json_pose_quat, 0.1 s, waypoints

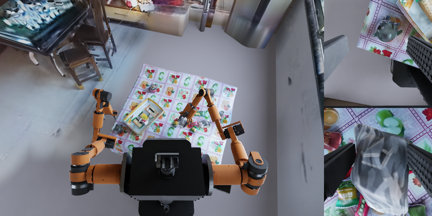R 465 -122 98, -29 37 -88, 81 58 -2, 60. L 453 408 209, -2 1 -100, 1 -100 -1, 72. Camera -143 2 1418, 49 2 -87, 1 -100 -2
{"right": {"position": [0.465, -0.122, 0.098], "rotation": [0.219, -0.445, -0.863, -0.100], "gripper": 0.060}, "left": {"position": [0.453, 0.408, 0.209], "rotation": [0.004, -1.000, -0.006, 0.010], "gripper": 0.072}}

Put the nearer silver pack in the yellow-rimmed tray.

{"right": {"position": [0.478, -0.110, 0.091], "rotation": [0.194, -0.490, -0.845, -0.093], "gripper": 0.058}}
